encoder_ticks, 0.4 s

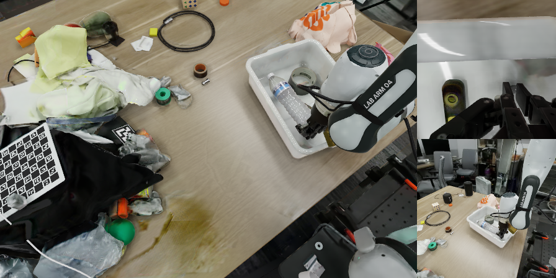R joints 4 30 -2 -148 -2 178 16, 417 23 22, 0 0 -100, 19 98 0, 11. Camera 245 499 794, 38 -25 -89, -55 -84 0
2092,2386,2028,366,2029,4078,2233,11

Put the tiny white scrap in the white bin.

2092,2384,2028,363,2029,4078,2233,4
